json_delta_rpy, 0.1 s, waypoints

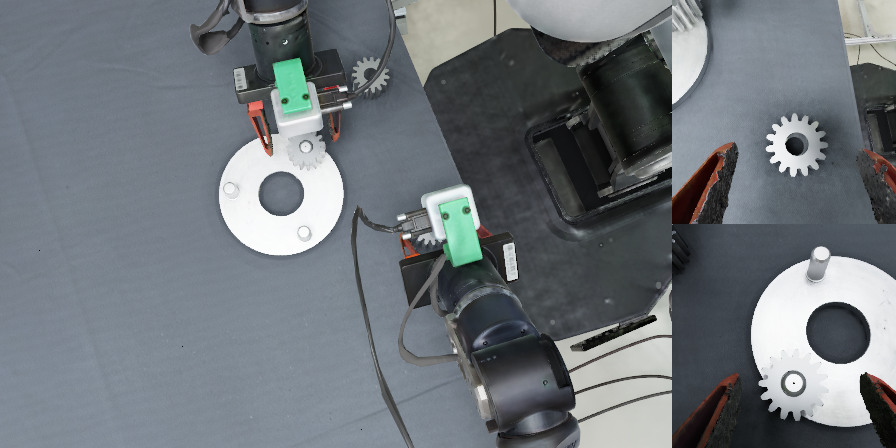R 241 -74 52, 12 63 -77, 98 -18 0, 61. L 151 82 57, -8 -63 -77, -99 12 1, 61. Camera 294 153 823, -6 -16 -99, -93 38 0

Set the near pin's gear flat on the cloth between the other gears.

{"right": {"position": {"x": -1.0, "y": 8.2, "z": -20.4}, "rotation": {"roll": 0.2, "pitch": 0.3, "yaw": -0.1}, "grip": 0.68}, "left": {"position": {"x": 0.2, "y": 10.5, "z": 7.7}, "rotation": {"roll": -0.5, "pitch": -0.2, "yaw": -0.3}, "grip": 0.75}}
